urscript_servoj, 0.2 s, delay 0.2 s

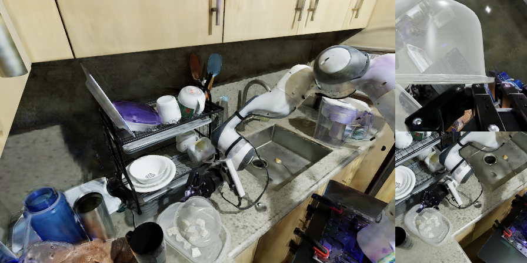R joints -32 57 41 -115 72 111 -33, 504 333 167, -5 99 14, 58 -8 81, 11. Camera 212 598 659, 57 -64 -52, -75 -66 -1
servoj([-0.5580, 0.9916, 0.7105, -2.0031, 1.2649, 1.9393, -0.5810])
rq_move(221)

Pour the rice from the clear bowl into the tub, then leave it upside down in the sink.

servoj([-0.5570, 1.0040, 0.7112, -1.9937, 1.2501, 1.9408, -0.5548])
rq_move(254)
